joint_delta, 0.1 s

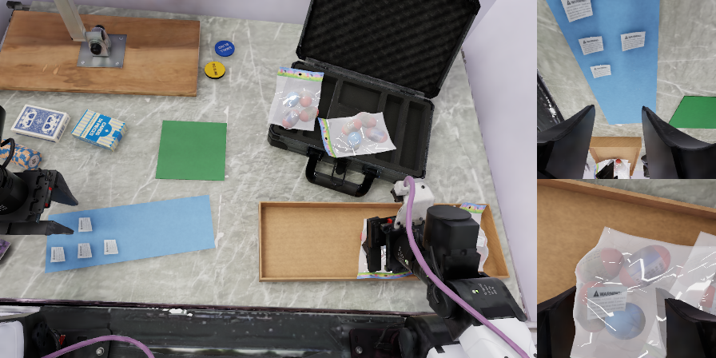R joints 4 37 15 -28 -6 -5, 187 -278 33, 63 14 -76, 21 -98 -1, 65. L joints 7 75 55 -70 4 -84, 203 284 104, 0 -7 -100, 100 2 0, 46. Camera 13 4 707, 41 -9 -91, 0 -100 9

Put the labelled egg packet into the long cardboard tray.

R500500500500500500493 L500500500500499502501
